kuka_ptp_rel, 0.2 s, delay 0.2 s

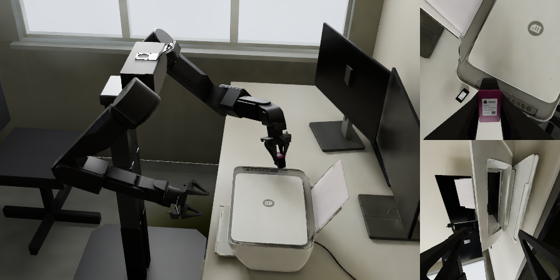R joints 43 3 -2 -115 -94 4 -1, 330 -225 129, 97 -3 -24, -24 0 -97, 98. L joints 45 -10 -46 78 42 -21 -78, 605 -30 202, 21 -41 -89, -90 -43 -1, 29. Torso joints 20. Base. Camera 467 -1540 1310, -7 82 -56, 100 8 0

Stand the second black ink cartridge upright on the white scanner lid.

R: GRIP(99.6)
L: PTP_REL {A1 0.51, A2 2.76, A3 -1.39, A4 -2.06, A5 -2.09, A6 2.64, A7 0.20}
L: GRIP(23.5)
SET_base({forward 0.0, left 0.0, turn_left 0.08})
